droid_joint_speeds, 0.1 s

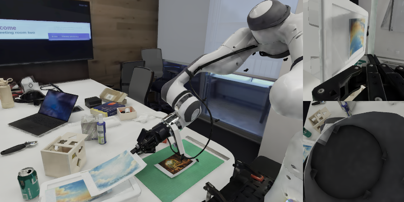R joints -54 54 50 -131 59 146 -65, 492 193 212, 12 92 -38, 5 38 92, 2. Camera -35 570 662, 71 -62 -34, -65 -76 2

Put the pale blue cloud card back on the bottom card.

[0.29, 0.25, 0.09, 0.24, 0.16, 0.27, -0.02, 1.00]
